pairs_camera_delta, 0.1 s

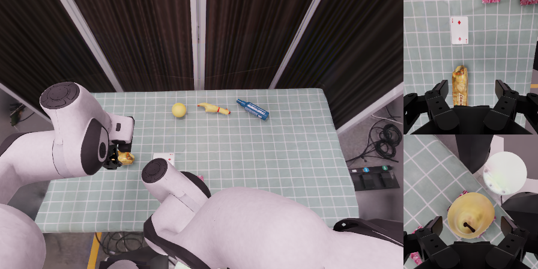R -47 268 792, 20 56 80, -66 68 -32, 85. L -259 55 711, 0 39 92, 0 92 -39, 70. Camera 894, 0 -39 -92

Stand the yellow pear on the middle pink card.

R: position x=-10 y=-35 z=-52 rotation rx=-0.1 ry=-0.9 rz=-0.3 | L: position x=+0 y=+0 z=+0 rotation rx=-0.1 ry=+0.0 rz=+0.0
